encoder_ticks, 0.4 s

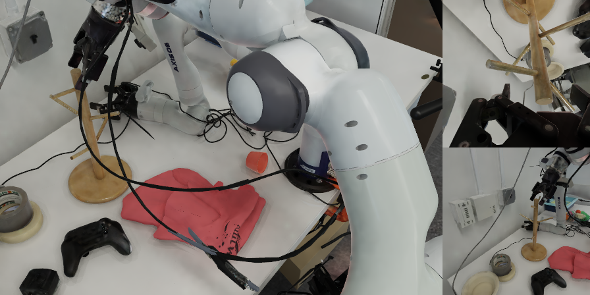R joints -11 43 11 -63 29 113 -83, 803 78 328, 19 55 -82, -94 33 1, 87. Camera -79 414 974, 55 -47 -69, -65 -76 0
1925,2543,2178,1336,2377,3334,1104,87

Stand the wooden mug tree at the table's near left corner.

1924,2530,2181,1312,2378,3353,1098,33
